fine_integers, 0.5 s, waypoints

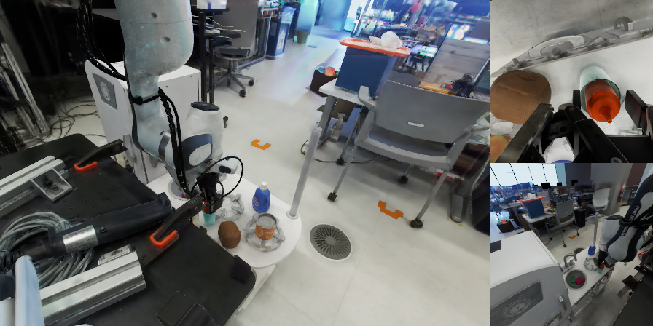R 528 42 85, 0 0 -100, 21 98 0, 52. Camera 176 -353 668, 64 48 -61, 65 -75 9
52763,4212,8488,3371,31217,-45,5155

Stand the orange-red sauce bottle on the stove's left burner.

53097,4187,8403,3272,31244,-50,5159
